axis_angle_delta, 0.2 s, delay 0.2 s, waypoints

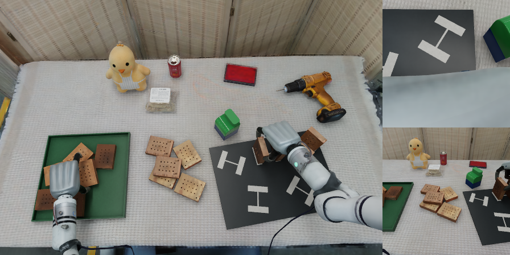R 484 -252 86, -7 49 -87, 99 15 1, 65, tips -21 85 135, -30 139 150, -37 81 95, -41 87 70, -53 92 57. L 429 346 49, 36 -16 -92, 92 23 32, 97, tips 1 69 142, 11 156 147, 23 82 97, 37 84 82, 59 86 88. Camera 197 -27 902, 41 1 -91, -3 -100 -2

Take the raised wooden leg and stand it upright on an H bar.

right position: -0.1 0.1 -0.6; rotation: 0.96 0.21 0.17 1.1; gripper: 2.0; thumb: 0.0 0.0 0.0; index: 0.0 0.0 0.0
left position: 0.1 0.1 -1.2; rotation: 0.42 0.68 -0.60 0.3; gripper: 10.3; thumb: 0.0 0.1 0.0; index: 0.0 0.0 0.0
